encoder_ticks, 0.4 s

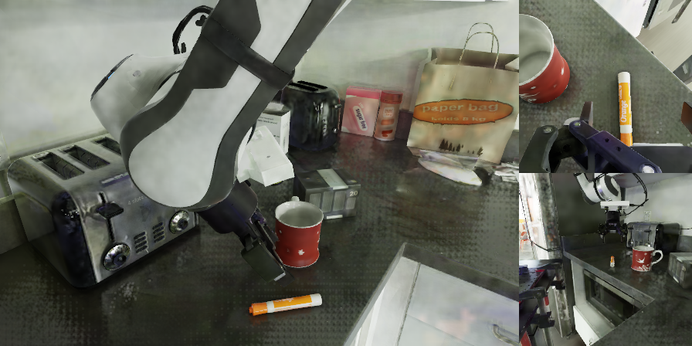R joints 34 29 -3 -113 -27 114 -31, 471 175 102, -12 -58 -81, -98 20 0, 87. Camera 101 378 460, 82 -36 -45, -40 -92 2
2434,2379,2018,761,1742,3346,1696,87

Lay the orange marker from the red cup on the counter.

done
